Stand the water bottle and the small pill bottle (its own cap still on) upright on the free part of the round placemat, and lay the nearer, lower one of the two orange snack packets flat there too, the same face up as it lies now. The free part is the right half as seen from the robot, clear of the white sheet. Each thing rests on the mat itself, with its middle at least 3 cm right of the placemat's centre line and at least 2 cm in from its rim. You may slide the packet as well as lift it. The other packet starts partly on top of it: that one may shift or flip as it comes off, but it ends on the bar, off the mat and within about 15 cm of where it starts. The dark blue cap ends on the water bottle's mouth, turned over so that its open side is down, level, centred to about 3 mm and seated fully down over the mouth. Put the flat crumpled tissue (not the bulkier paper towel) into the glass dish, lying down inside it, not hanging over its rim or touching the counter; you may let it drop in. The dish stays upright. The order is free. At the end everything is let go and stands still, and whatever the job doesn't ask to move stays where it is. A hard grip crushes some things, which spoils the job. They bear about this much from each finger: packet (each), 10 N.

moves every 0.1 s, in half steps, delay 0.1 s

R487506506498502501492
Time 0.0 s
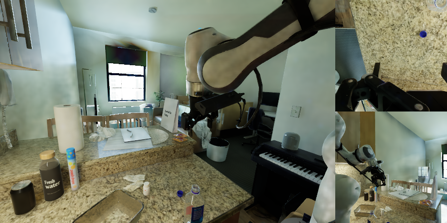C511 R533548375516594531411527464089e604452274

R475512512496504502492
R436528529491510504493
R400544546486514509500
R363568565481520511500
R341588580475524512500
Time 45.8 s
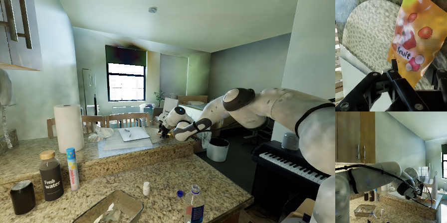C511 R487601508465570562534571439045e580525386

R496512524
R496512526
R497512523497500499500
R499512518
R504512514
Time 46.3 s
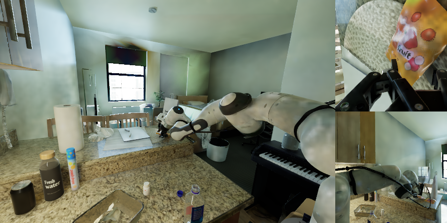C511 R485601511465570562534571439045e577530385

R506512508
R507512506
R507512506
R509512505
R508512503
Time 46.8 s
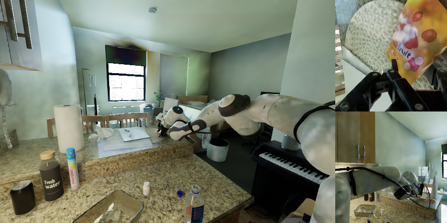C511 R485601511465570562534571439045e576531385

R508512503
R508510503
R507510501
R507510501
R507510501
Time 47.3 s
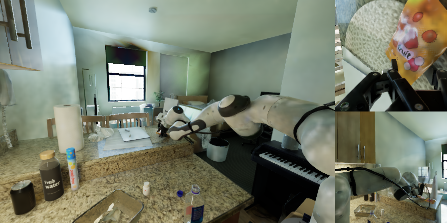C511 R485601512465570562534571439045e576532385

R508516498
R510522498
R514526491
R517528485
R521528479
R525528473
R525528473
R529528467
R532528463494500496500
R534528460494500496500
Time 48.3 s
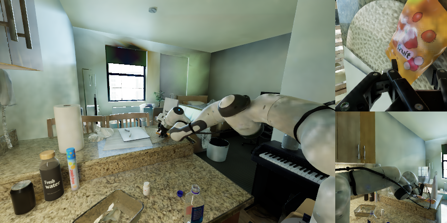C511 R485601511464569563533572440044e577530385

R535530457494500496500
R536530455494500496500
R534530458494500496500
R533530461494500496500
R530530464494500496500
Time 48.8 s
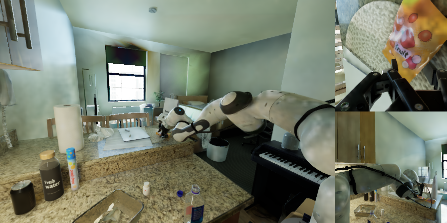C511 R487601509464569563533573440044e579527386

R526530466494500496500
R527528468494500496500
R525528469494500496500
R525528469494500496500
R526528470494500496500
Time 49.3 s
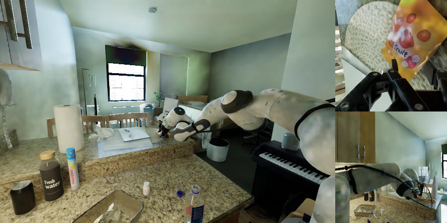C511 R487601509465569563533572439044e579526386

R524528471494500496500
R529522467494502496500
R533514463494504496500
R545506459494508496500
R553500458494510496500
R565502464494508496500
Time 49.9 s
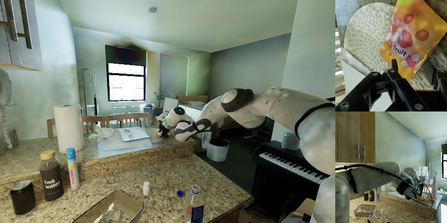C511 R488601507467570564531572438044e580523386

R574502470496504495500
R575502476
R572502480
R551504487
R532504494
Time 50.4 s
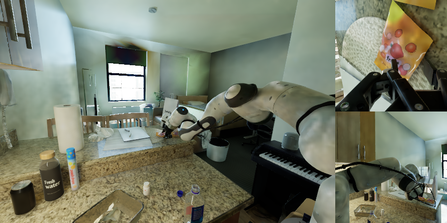C511 R496601507469571564531571436044e584518386

R513504505
R502504514
R491504524
R481502531
R479502527
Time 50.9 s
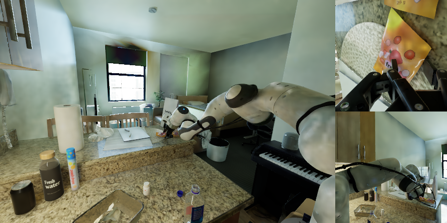C511 R497601509470572563532570436045e583520386

R477504526
R476506524
R478506523
R483506521
R485506520
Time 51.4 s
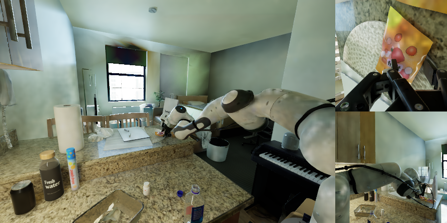C511 R493601513469572563532570436045e579527386

R487506519
R489506518
R490506516
R494506511
R496506506
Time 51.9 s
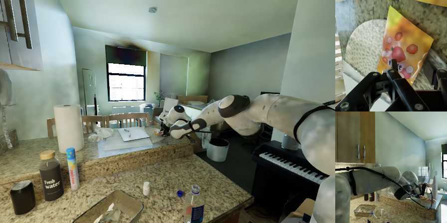C511 R491601516469571563532570436045e576532385

R499506503
R501506502
R500506500
R500506500
R500506500
